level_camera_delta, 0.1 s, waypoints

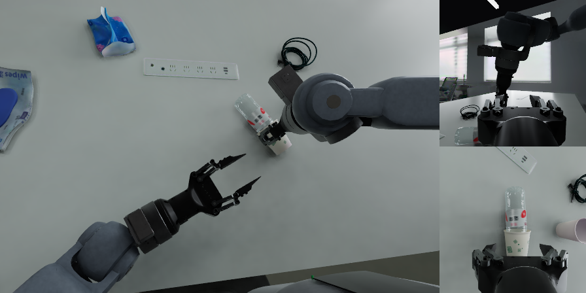R 285 594 325, 16 93 33, 75 -33 57, 87. L 170 495 176, 84 -12 53, 53 0 -85, 52. Camera 696, 20 90 39, 98 -22 0

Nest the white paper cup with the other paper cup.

R500499501500500500499 L501500499500501500499
